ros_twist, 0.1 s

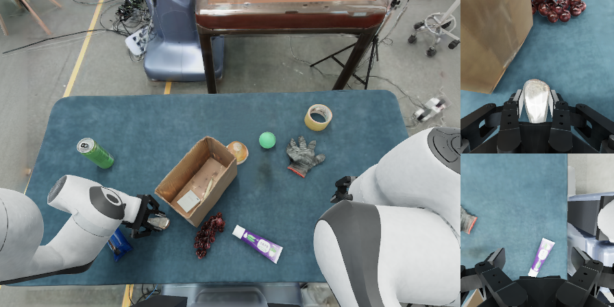R 319 -248 298, -6 0 -100, -100 -1 6, 85. L 333 229 24, -6 -47 -88, -99 14 0, 34. Camera 225 -29 847, 40 4 -91, 6 -100 -2

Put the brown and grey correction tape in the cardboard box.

right_twist: {linear: {x: 0.000, y: 0.000, z: 0.000}, angular: {x: 0.00, y: 0.00, z: 0.00}}
right_gripper: {position: 0.085}
left_twist: {linear: {x: 0.004, y: 0.003, z: 0.001}, angular: {x: 0.02, y: -0.02, z: 0.01}}
left_gripper: {position: 0.000}
